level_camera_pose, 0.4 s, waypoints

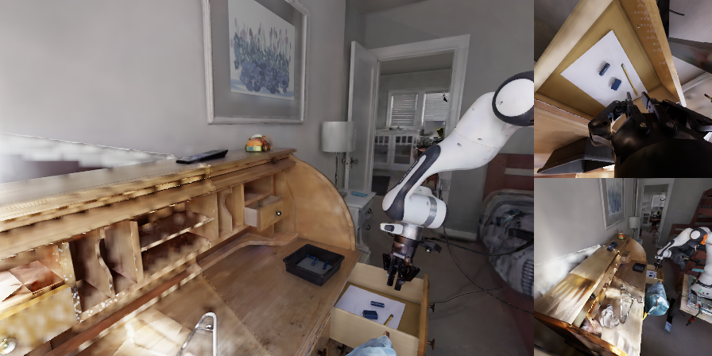R 431 554 797, -26 94 -20, 34 -10 -93, 30. Camera 543, 0 21 98, 100 1 0
R608639449474594480534490407030

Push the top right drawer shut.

R615629434478595480505481402000
